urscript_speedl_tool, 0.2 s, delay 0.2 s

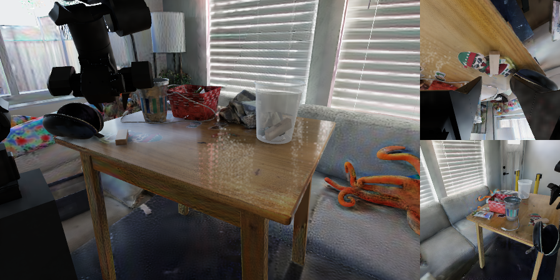R -212 128 527, -7 88 47, -97 4 -22, 44. Camera 229, 0 37 93, 100 1 0

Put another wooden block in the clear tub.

speedl(in_tool([0.014, -0.006, 0.056, 0.00, 0.00, 0.00]), a=5)
rq_move(121)
